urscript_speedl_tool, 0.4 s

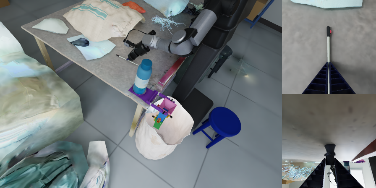R 635 826 1416, -55 70 -45, 65 1 -76, 22. L 35 855 921, -52 81 25, 43 -1 90, 6. Camera 868, 14 81 57, 99 -17 0

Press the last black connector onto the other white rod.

speedl(in_tool([-0.032, -0.001, -0.031, -0.01, -0.01, 0.00]), a=5) # right
rq_move(255) # right
speedl(in_tool([0.024, 0.001, -0.037, 0.00, 0.00, 0.00]), a=5) # left
rq_move(255) # left
